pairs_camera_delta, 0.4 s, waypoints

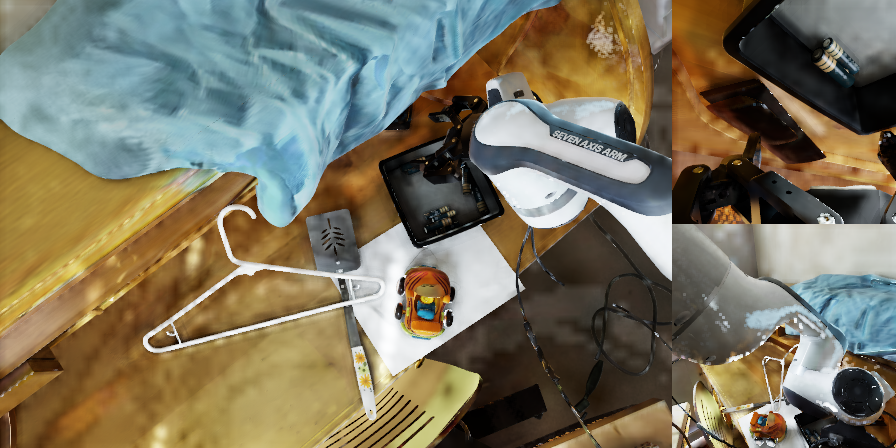R 148 -143 940, -60 -8 79, -38 90 -19, 81. Camera 968, 0 -23 -97

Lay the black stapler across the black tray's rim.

position x=-2 y=-27 z=-2 rotation rx=+2.8 ry=-1.0 rz=+0.1 grip=-1
